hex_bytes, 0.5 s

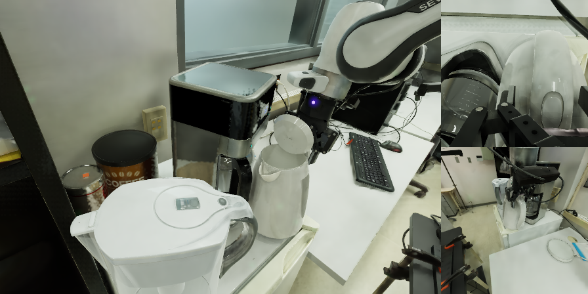R 224 336 496, -14 98 -10, 70 3 -72, 70. Camera 650, 4 55 83, 100 -7 0

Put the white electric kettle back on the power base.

8048028037EB7FD7FA1BE
